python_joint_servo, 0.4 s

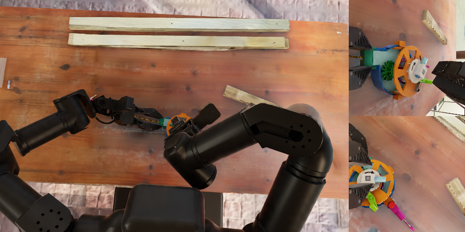R joints -127 -13 116 -139 114 -67 -10, 332 -35 135, 35 4 -94, -67 -69 -28, 33. L joints -61 60 -92 -101 43 0 -40, 366 56 23, -3 -82 -57, -100 3 0, 30. Camera 141 -22 1122, 22 2 -97, 7 -100 0
right.servo_j([-2.210, -0.226, 2.018, -2.431, 1.981, -1.166, -0.177])
right.gripper.move(0.033)
left.servo_j([-1.073, 1.051, -1.611, -1.760, 0.752, 0.003, -0.695])
left.gripper.move(0.030)

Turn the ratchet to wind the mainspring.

right.servo_j([-2.208, -0.191, 2.022, -2.423, 2.026, -1.182, -0.229])
right.gripper.move(0.034)
left.gripper.move(0.000)
